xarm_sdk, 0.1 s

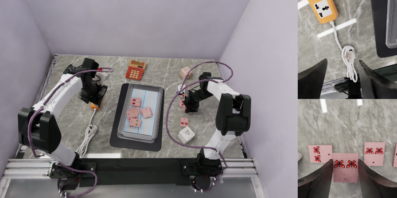R 312 -258 67, 5 58 -81, 99 -14 -4, 43. L 287 224 152, 23 -10 -97, -42 -91 0, 57. Camera -185 21 933, 53 -7 -84, -4 -100 7
right.set_servo_cartesian([311.9, -258.3, 66.8, -176.8, -35.6, 80.0])
right.set_gripper_position(439)
left.set_servo_cartesian([287.5, 224.4, 152.5, -180.0, -14.5, -24.9])
left.set_gripper_position(579)

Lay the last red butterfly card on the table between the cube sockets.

right.set_servo_cartesian([319.1, -256.0, 34.6, -178.4, -38.3, 81.0])
right.set_gripper_position(384)
left.set_servo_cartesian([287.5, 224.4, 152.6, -180.0, -14.5, -24.9])
left.set_gripper_position(570)
